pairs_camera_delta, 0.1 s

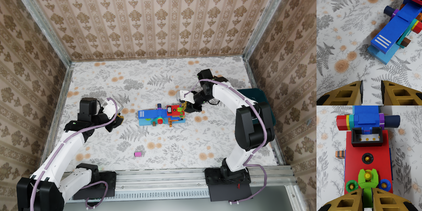R 127 12 935, -59 41 70, -2 -87 49, 10. L -179 50 885, 56 -12 82, 69 62 -38, 21. Camera 939, -2 -49 -87

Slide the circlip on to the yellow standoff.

R: position x=-10 y=-1 z=-3 rotation rx=-0.6 ry=-3.1 rz=+0.5 grip=-7 | L: position x=+0 y=+0 z=+0 grip=-1
